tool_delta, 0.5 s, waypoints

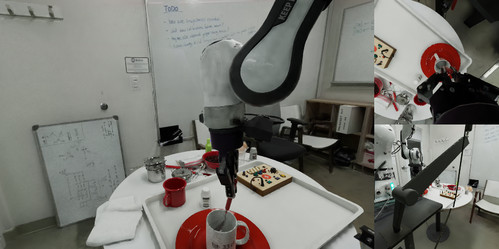R 97 276 391, 9 99 -8, -44 -3 -90, 16. Camera 480, -1 26 97, 100 4 0

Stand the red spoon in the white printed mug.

R514495530503491501485
